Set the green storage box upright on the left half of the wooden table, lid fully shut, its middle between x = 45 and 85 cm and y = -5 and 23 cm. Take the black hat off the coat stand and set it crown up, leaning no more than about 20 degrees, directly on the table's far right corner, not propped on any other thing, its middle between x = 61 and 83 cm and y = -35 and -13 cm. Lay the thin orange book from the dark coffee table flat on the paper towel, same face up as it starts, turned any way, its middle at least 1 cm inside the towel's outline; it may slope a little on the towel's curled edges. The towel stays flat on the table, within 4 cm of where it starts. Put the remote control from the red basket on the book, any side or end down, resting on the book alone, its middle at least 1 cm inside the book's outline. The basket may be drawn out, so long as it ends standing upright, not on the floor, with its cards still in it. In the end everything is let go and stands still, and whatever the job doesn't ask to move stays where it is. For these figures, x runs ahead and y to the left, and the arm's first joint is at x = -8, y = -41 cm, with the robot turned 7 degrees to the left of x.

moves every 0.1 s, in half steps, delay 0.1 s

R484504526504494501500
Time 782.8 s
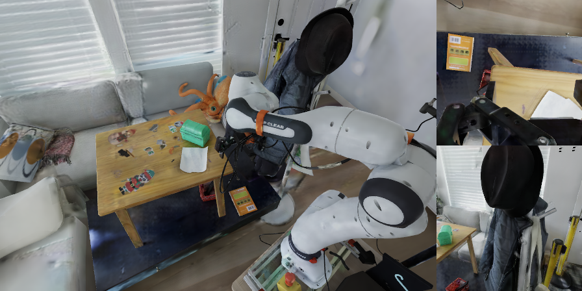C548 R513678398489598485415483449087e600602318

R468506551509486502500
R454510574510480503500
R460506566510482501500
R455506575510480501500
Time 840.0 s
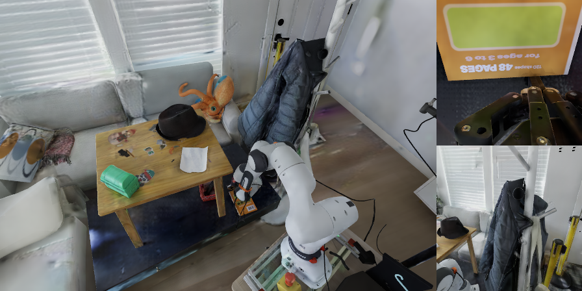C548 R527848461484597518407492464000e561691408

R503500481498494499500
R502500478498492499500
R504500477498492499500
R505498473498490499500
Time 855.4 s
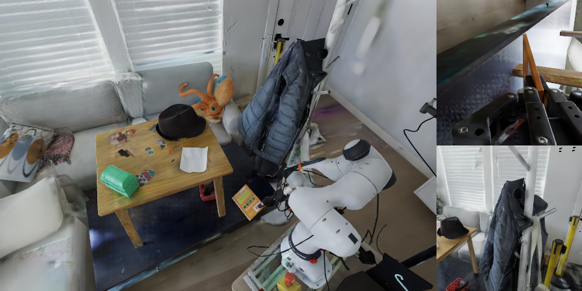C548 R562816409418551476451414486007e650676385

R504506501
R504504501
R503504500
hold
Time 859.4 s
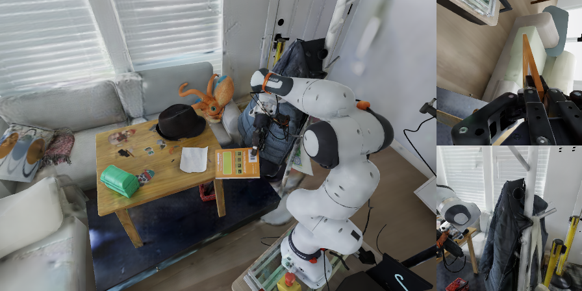C548 R537684404473555421468417454007e585603353

R421496559486506522493
R420500564486506522493e561554611
R412504570488506521493e550564618
R429502560490504518493
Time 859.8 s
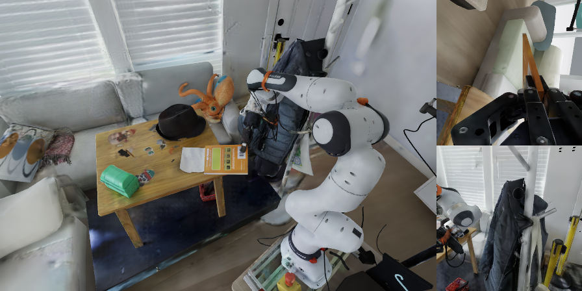C548 R526685409469548418473413459007e593608365

R426504563489504517493
R426504566487504518493
R415506573487506518493
R432506566489506517493
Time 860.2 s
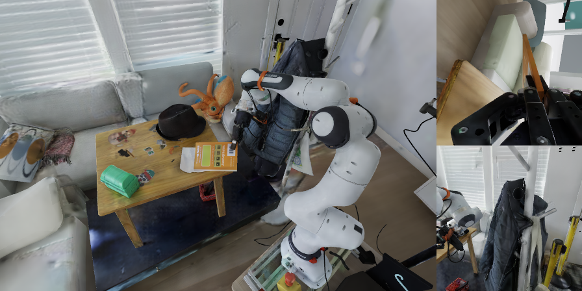C548 R515686414467543416477410463007e596615377

R429510566489506517493
R425512568489506517493
R415514573487506518493
R432510563490506515493
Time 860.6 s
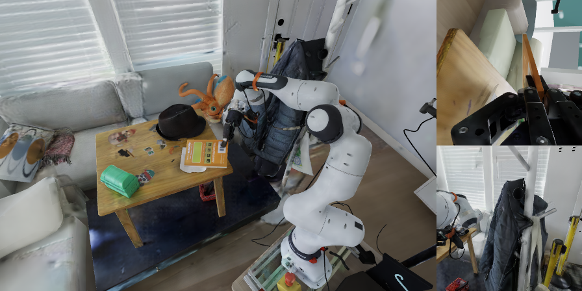C548 R505687419465537414481407468007e595623388

R436530551490506515493
R441548542491506514493
R458542538494508510493
R470546530495506509493
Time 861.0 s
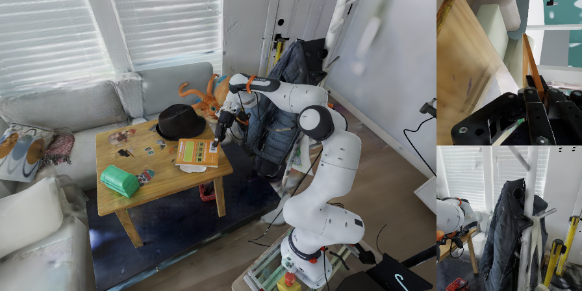C548 R495692422464532412485405472007e593631395

R481546523496506507493
R491544524505506504514e494512510
R494540526512508502500e493498499
R498536527521506500518
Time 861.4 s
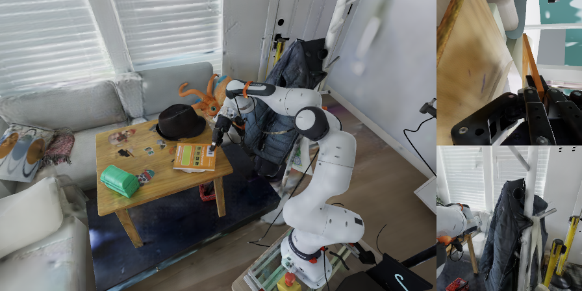C548 R493699422464530412485405474012e591635399

R501534527527504499509
R506534524532504496518
R509534521535504496515
R517530530531504497517
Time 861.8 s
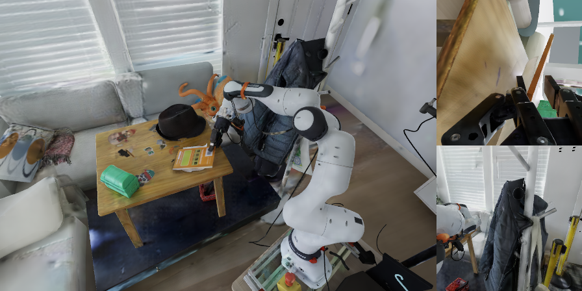C548 R491703424464539415481408466033e590634398

R525526539525502498508
R532520555517502501505
R536514569512502505500
R527508562509502508500
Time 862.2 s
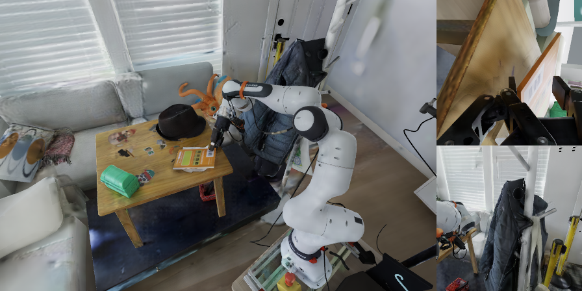C548 R494706427466548419477413457046e589631396

R532480580506502508500
R537456593504500508500
R531462581501500508500
R520476564501500508500
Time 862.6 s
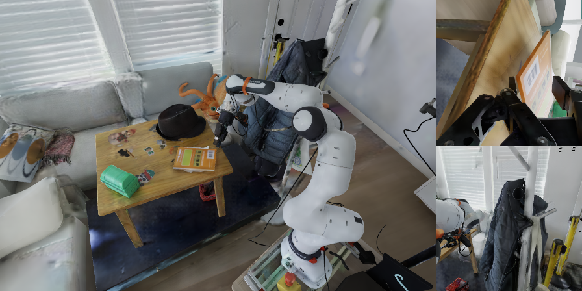C548 R498702435466551421476414454046e589633397

R508496540498502506500
R501508524
R500510518
R503508518
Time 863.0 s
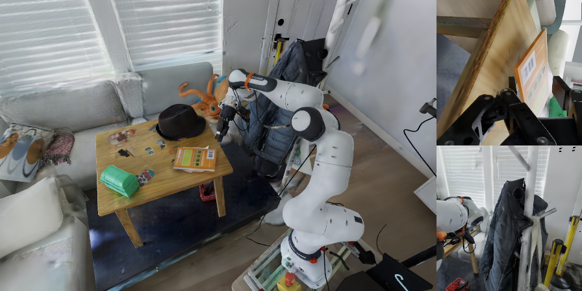C548 R500700439465551421478414454046e588635398

R506504518
R504502514
R504500508
hold
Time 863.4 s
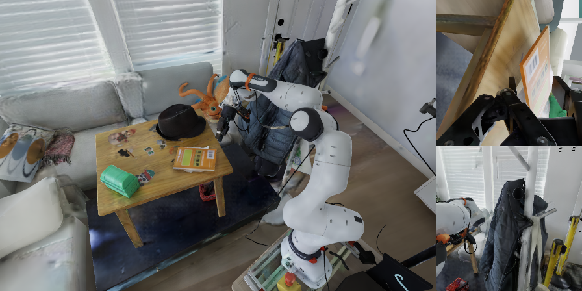C548 R500701442464550421478413455046e588637400

hold
R500498497
R498498496
R500498497
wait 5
R521486491509510489500
R543476484517520480500
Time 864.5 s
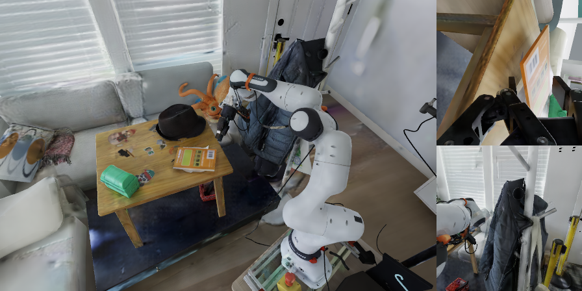C548 R500701442464549421479413455046e589636399

R562468476526530469500
R574462468529536462500
R577466458529540459500
R578474453529542459500
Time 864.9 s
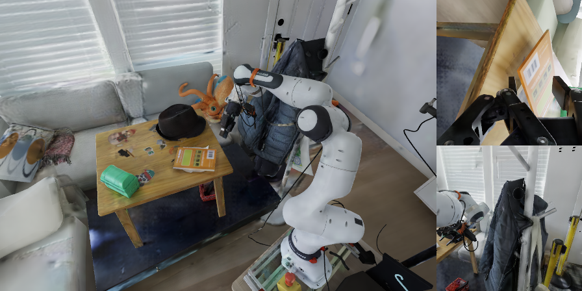C548 R507695442463562430465421449046e591625389

R578494453529544459500
R581510456530544458500
R585530461530544458504
R586544465530544458500
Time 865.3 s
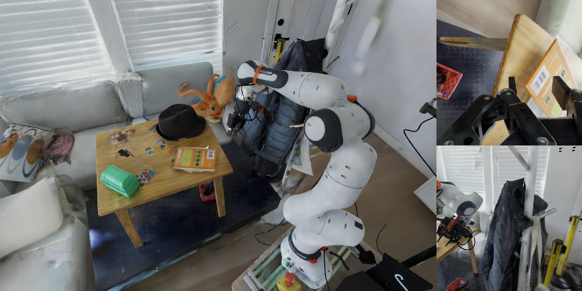C548 R517690438466577446443438447046e589609369

R590560471531544460500
R592570475531544460500
R572560480523534472500
R568566484522532474500
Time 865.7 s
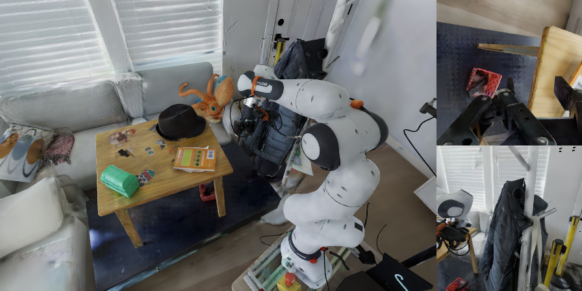C548 R529696435475589463424458450050e581603350

R567572488522532474500
R563572493521530475500
R567580491519528474500
R572584492520528473500
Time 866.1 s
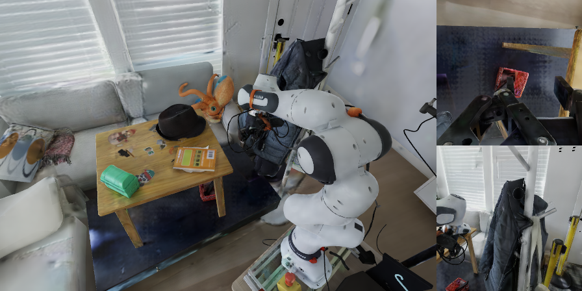C548 R536704434482595474415472456050e576601340

R576590493520528470500
R578594495521526468500e483502470
R578594495521526468500
R573594494521526468500
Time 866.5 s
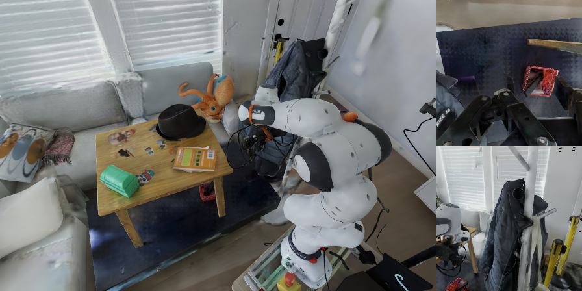C548 R546716434492598484408487464050e574601336

R552570491516520477500
R549570491515518479500
R552574494516520477500
R564584496518522473500
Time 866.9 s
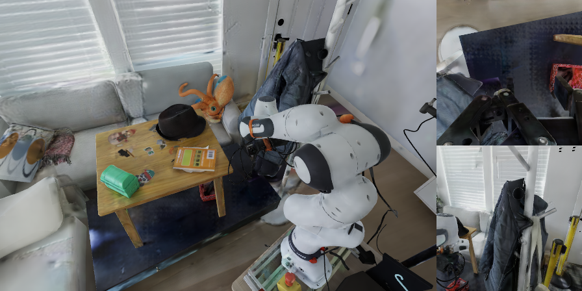C548 R553726433503600492404500471050e573602336

R549570494514518480500
R541578495513520485500
R535586498513524485500
R536598501514528483500
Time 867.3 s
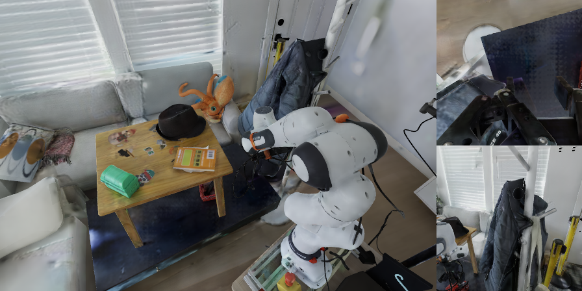C548 R561735433515599499403514480050e573602339

R520586498511522491500
R501592498508524499500
R490598502510528503500
R482608506510532503500
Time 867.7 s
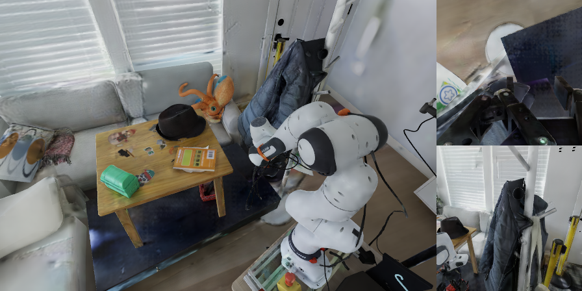C548 R568745433527596504404527491050e580603350

R472594505508528509500
R456598505503528513500e579558627
R450598507501530511500
R444602508502532510500
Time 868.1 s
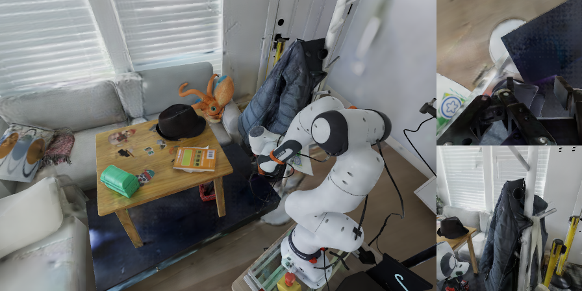C548 R568758434527596506404527505050e594608365

R451586503499526507500
R445588503499526510500
R438588508498528512500
R431592510500530513500
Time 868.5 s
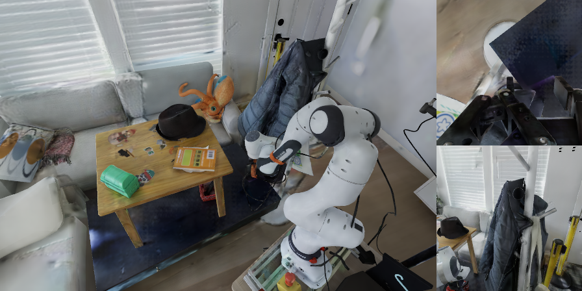C548 R563768436525597505404524517050e597616378

R438578505498524512500
R431580505498524514500
R425580508499526517500
R419584510499528520500e482576571
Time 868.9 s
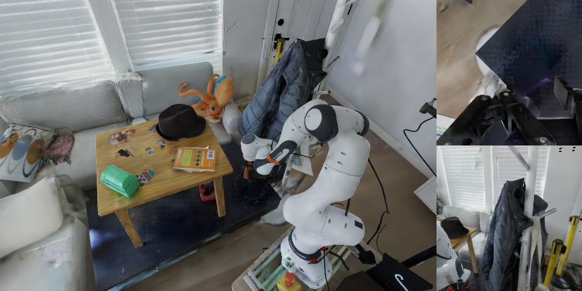C548 R556778438521598503406519529050e598624388

R427574506497524519500e482566558
R423576508497524519500
R417574511497524519500
R411578516498528522500
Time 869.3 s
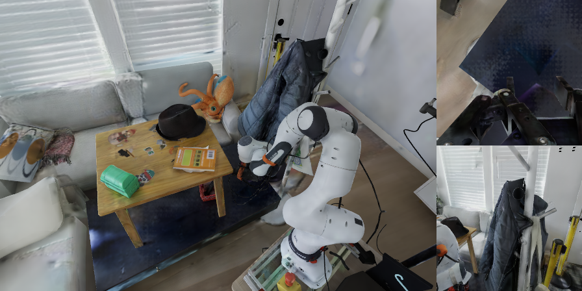C548 R548787441515599501409513539050e596632396

R423568511497522519500
R420570514496522517500
R416570519496524517500
R408572525496526520500
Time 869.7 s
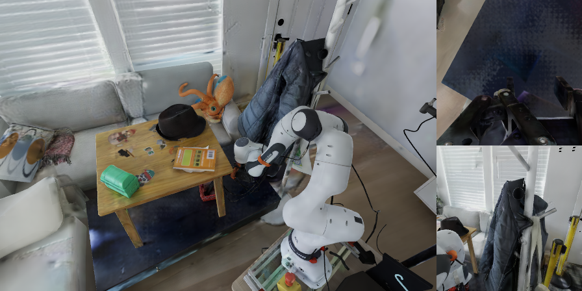C548 R539794444509600500412508548050e594641402

R419564518496522517500
R418562520493522518500
R414560525493524518500
R406560534492526519500e466584531
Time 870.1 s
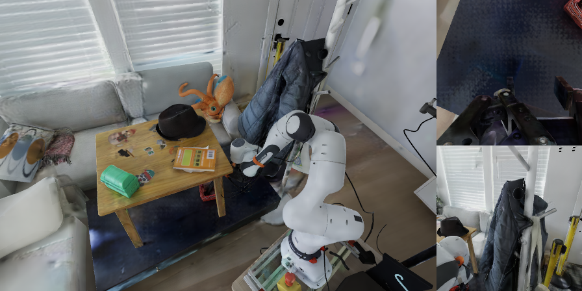C548 R530801449503600499416503555050e592650406

R417552527491522516500
R416550531491520516500
R415548539490518515500
R413546544490518515500
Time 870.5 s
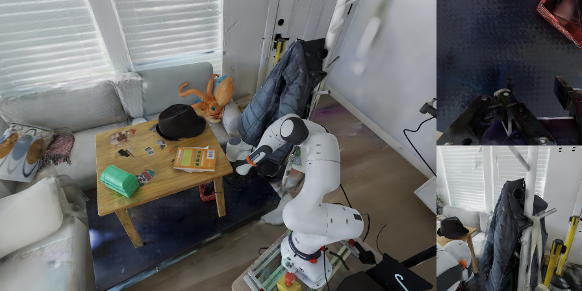C548 R521806455497600498422499563050e588659410

R424542535490514512500
R429540529488510511500
R437536523489508509500
R442532519489508509500
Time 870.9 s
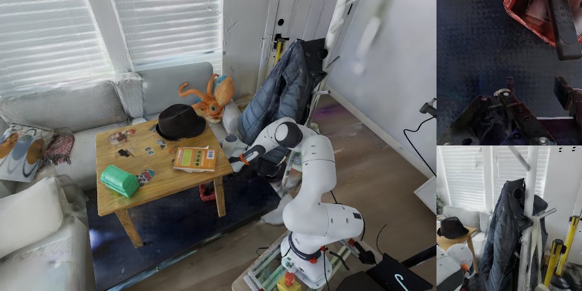C548 R512810463493600497427497568050e585667412

R447530516489508509500
R453528510489506509500
R459526505491506508500
R463524500491504508500e479536500
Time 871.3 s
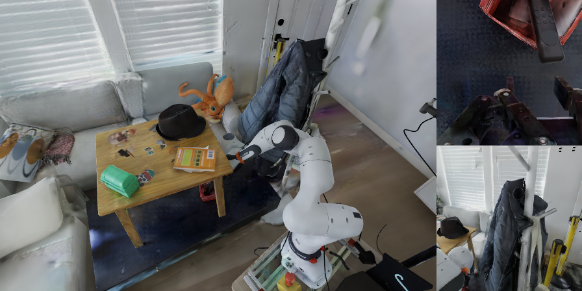C548 R507812467490599496429496570050e582673412

R466522497492504506500
R466520497491502505500
R470520498492502504500
R475520495492502504500
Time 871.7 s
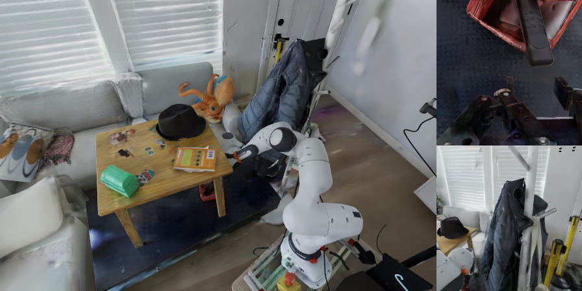C548 R504813469488599494430496572050e581676412

R479518490493502505500
R483518489493502505500
R486516486493502505500
R484514484493500505500
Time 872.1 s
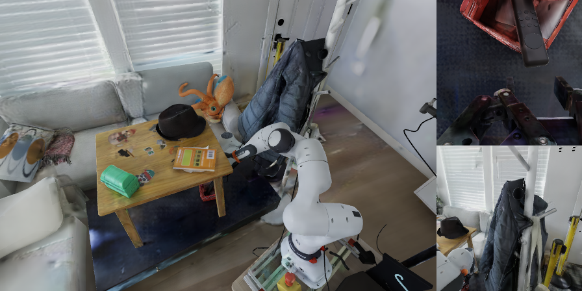C548 R503814471488599494431496572050e579677412

R486514483493500505500
R486512486495500503500
R489508491
R493504496
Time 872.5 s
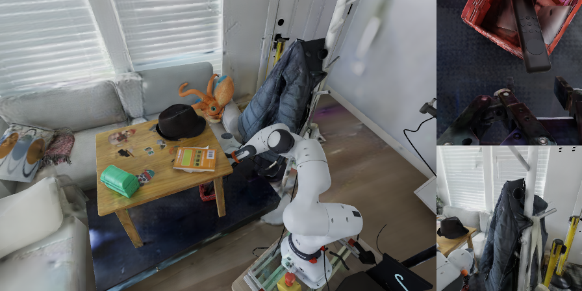C548 R502815469487599492431497572050e579679412

hold
hold
R502496501
hold
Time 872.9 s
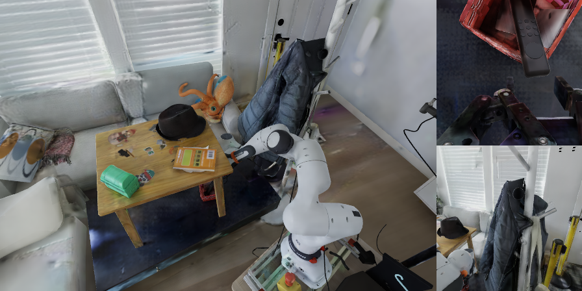C548 R501816469486599492431496572050e578679412

hold
R504498498
R504498498
R504498498
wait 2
R486514498497494503500
R470530498496488507500
R467544499496488507500
R472556500498494506500
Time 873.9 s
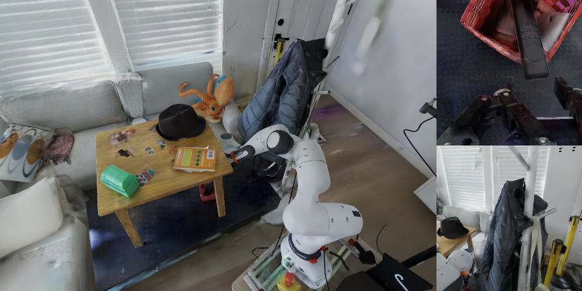C548 R500817468485598490429497570050e578681412

R479558500
R482552503
R486536507
R489522509
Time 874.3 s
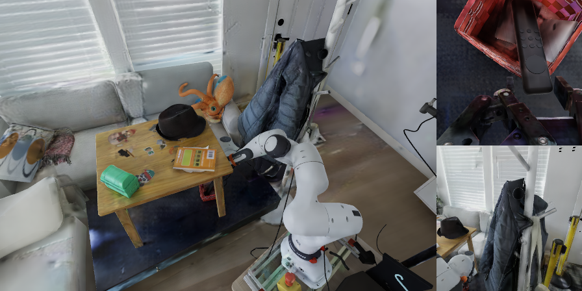C548 R498823467484598488427496569050e577687412

R491514511
R492508509
R494508508503500500460
R493508505502500501460
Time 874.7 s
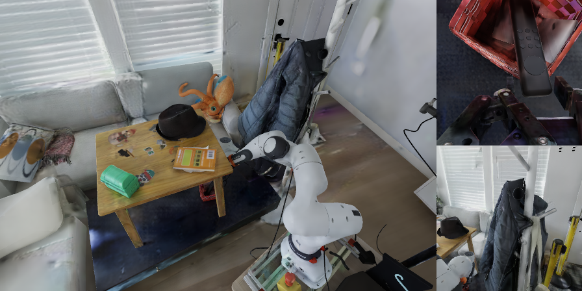C548 R497824467484598488428496569048e576689412

R495508503502500501460
R497508503502500501463e487500497
R499506502500500500464e488498498
R499506502503500500464
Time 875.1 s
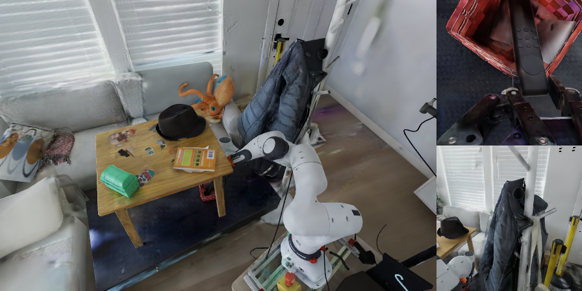C548 R496825468483598488428496569036e575690411

R500502503
R503502503
R506500502
R507500501
